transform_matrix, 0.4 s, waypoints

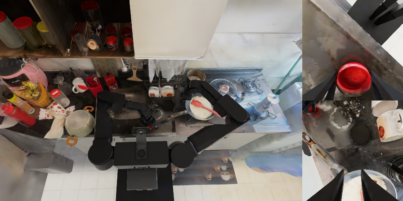R 413 -285 245, 8 27 -96, 97 -26 0, 28. L 277 -46 35, -18 -11 -98, -66 75 3, 54. Camera -172 -27 1234, 50 -3 -87, -3 -100 2
right matrix: 0.248 0.966 0.077 0.413 0.927 -0.260 0.270 -0.285 0.280 0.004 -0.960 0.245; gripper: 0.028
left matrix: -0.730 -0.660 -0.180 0.277 -0.651 0.751 -0.112 -0.046 0.209 0.035 -0.977 0.035; gripper: 0.054

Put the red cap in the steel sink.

right matrix: 0.258 0.962 0.084 0.413 0.922 -0.271 0.278 -0.285 0.290 0.006 -0.957 0.246; gripper: 0.030
left matrix: -0.741 -0.653 -0.156 0.281 -0.640 0.757 -0.131 -0.048 0.204 0.002 -0.979 0.075; gripper: 0.038
